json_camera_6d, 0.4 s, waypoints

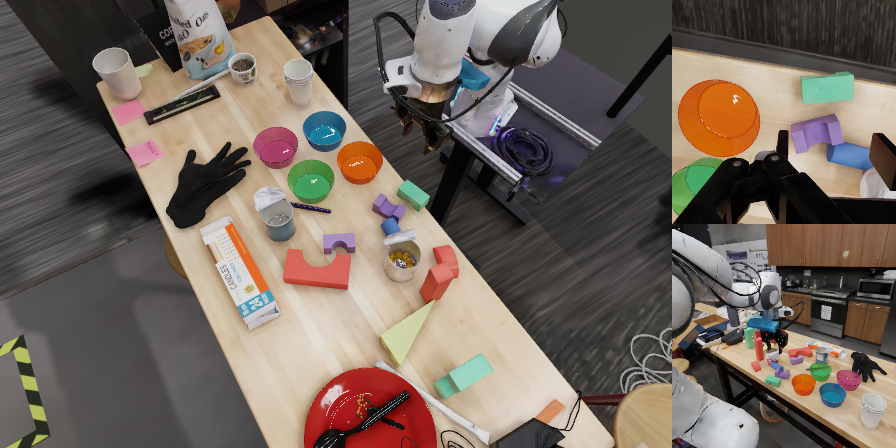R 176 -180 933, 1 45 89, 63 69 -35, 61. Camera 962, -1 -46 -89
{"arm": {"position": [0.176, -0.180, 0.933], "rotation": [0.776, -0.568, 0.274, 0.631, 0.690, -0.355], "gripper": 0.061}}

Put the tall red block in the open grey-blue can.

{"arm": {"position": [0.197, -0.010, 0.861], "rotation": [0.894, -0.406, 0.192, 0.448, 0.793, -0.413], "gripper": 0.061}}
